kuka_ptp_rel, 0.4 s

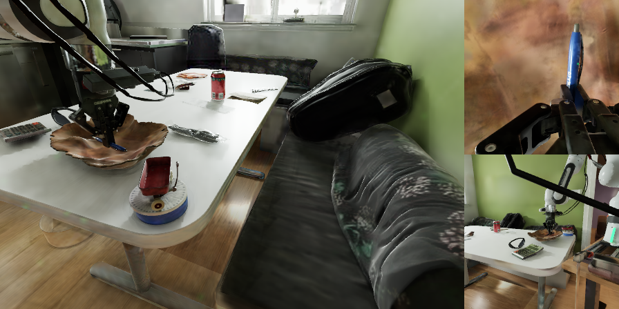R joints -33 23 32 -144 -29 160 -75, 444 35 51, -3 1 -100, -99 -15 3, 10. Camera 263 -514 307, 66 56 -50, 65 -76 3

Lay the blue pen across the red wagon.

PTP_REL {A1 -19.34, A2 -5.09, A3 8.13, A4 0.76, A5 8.79, A6 -5.50, A7 -38.77}
GRIP(0.0)
